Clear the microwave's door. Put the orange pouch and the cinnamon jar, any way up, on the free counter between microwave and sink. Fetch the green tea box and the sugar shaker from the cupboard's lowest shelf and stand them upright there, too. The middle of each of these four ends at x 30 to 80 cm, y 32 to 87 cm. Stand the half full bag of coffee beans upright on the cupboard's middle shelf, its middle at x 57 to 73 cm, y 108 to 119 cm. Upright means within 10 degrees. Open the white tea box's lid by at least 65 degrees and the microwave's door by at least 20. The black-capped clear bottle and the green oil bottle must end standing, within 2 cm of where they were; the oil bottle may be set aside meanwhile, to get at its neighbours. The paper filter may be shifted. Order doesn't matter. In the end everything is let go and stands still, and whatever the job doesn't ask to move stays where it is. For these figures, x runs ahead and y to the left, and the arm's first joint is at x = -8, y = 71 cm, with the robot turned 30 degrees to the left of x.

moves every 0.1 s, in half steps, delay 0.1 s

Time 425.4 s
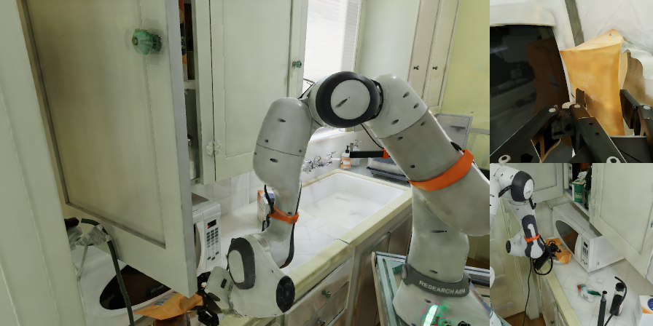C518 R460657413431553549522581445035e548514400

R523400492
R524384495
R522400496
R521424498
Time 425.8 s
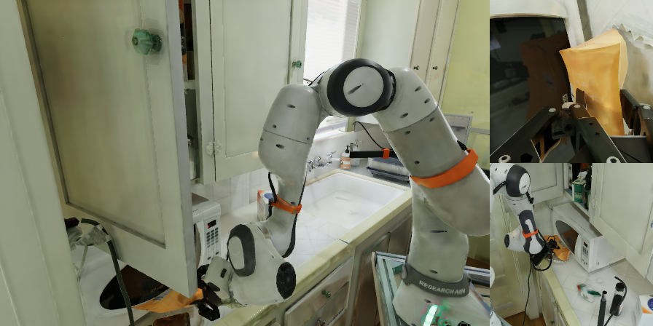C518 R461648412431554548524580445035e552508400

R520448500
R516464502
R513470502
R507472500
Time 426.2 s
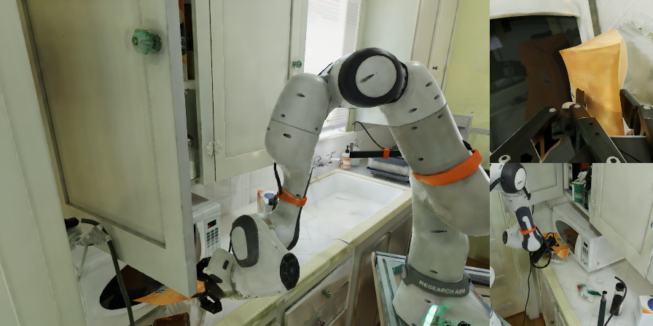C518 R462644412432554549524580445035e556505399

R504478501
R503486500
R500494500
hold
